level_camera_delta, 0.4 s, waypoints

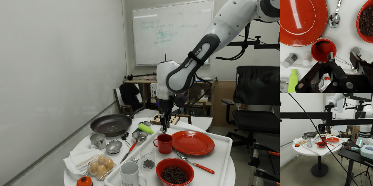R 119 407 758, 1 100 -3, -43 -2 -90, 43. Camera 583, -1 27 96, 100 5 0

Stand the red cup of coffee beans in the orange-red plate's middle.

R480573511503501501500
